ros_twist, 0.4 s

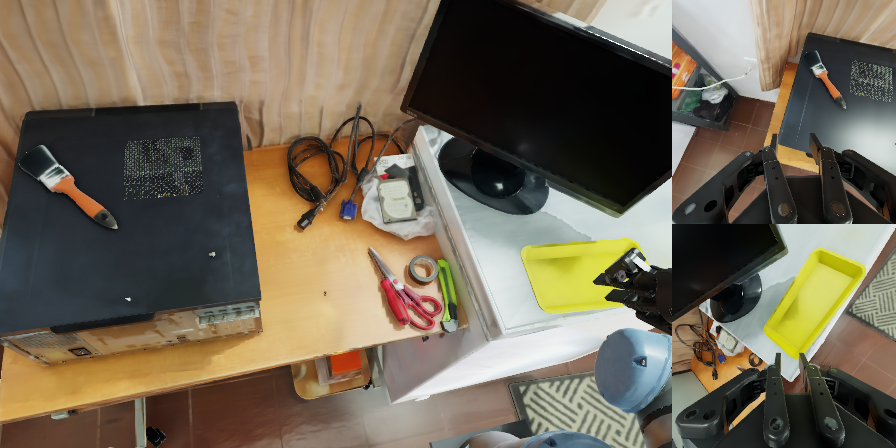R 222 -516 256, 46 -2 -89, -77 -50 -39, 25. L 342 326 344, 47 13 -87, 25 -97 -1, 44. Camera 72 6 851, 46 -20 -86, -21 -97 11

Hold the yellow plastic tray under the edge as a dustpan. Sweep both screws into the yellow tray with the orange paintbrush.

right_twist: {linear: {x: -0.035, y: -0.147, z: -0.141}, angular: {x: 0.45, y: 0.00, z: -0.93}}
right_gripper: {position: 0.026}
left_twist: {linear: {x: 0.177, y: -0.111, z: -0.114}, angular: {x: 0.02, y: -0.04, z: 0.50}}
left_gripper: {position: 0.043}
